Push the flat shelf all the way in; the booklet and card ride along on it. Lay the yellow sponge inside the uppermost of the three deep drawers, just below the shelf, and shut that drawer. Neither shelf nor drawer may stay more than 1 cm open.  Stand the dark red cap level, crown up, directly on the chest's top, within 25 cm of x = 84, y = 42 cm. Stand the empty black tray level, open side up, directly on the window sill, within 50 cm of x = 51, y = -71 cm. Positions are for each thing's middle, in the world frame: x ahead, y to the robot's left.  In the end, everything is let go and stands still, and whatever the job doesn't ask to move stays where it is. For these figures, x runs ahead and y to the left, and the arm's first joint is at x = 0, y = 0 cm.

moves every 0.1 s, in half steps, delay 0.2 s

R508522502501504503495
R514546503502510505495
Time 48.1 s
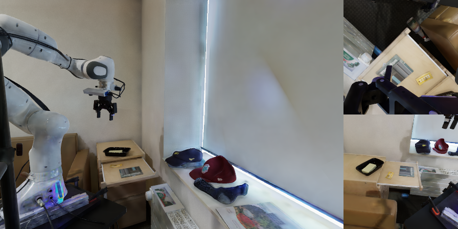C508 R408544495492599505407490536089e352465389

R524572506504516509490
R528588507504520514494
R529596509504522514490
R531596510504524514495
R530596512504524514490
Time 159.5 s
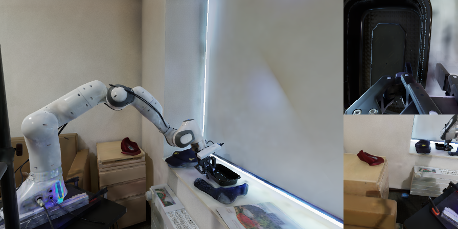C508 R565621482539592494413534465040e438508461

R469436503
R455420503
R445412499
R437412495
R432414490
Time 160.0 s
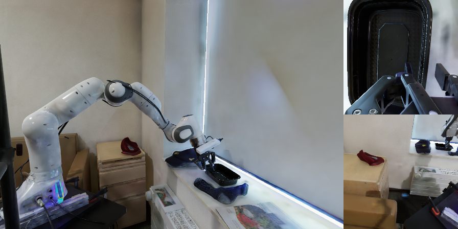C508 R563611484539592494413535465040e435501461

R430416486
R434426484
R438432484
R452456487
R466476491
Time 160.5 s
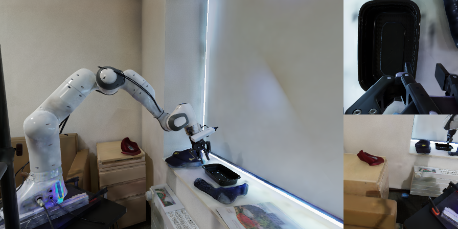C508 R554596483539592494413535465040e427488459

R478492495
R487500495
R492502498
hold
R505496503
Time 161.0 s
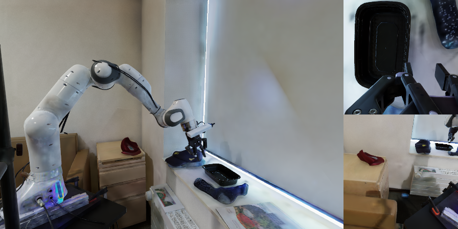C508 R550594481538592493413533464040e423482458

R508494502
R508496502
R506498501
hold
hold
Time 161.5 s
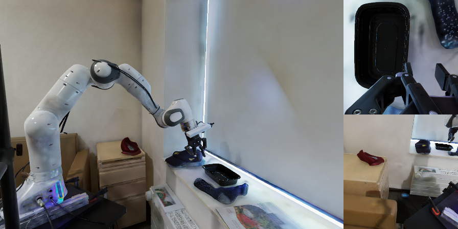C508 R550593481539592493413534465040e423482458

hold
hold
hold
hold
hold
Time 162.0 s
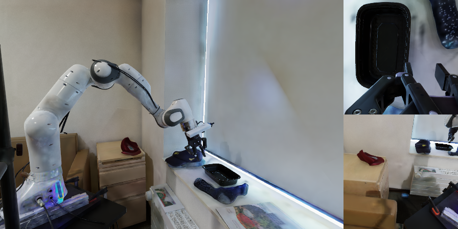C508 R550593481539592493413534465040e423482458

hold
hold
hold
hold
hold
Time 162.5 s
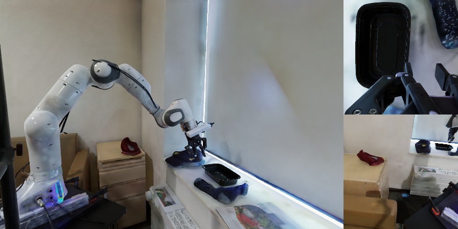C508 R550593481539592493413534465040e423482458

hold
hold
hold
hold
hold
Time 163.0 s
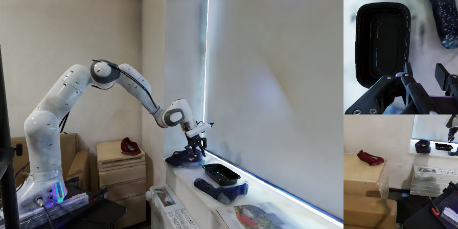C508 R550593481539592493413534465040e423482458

done
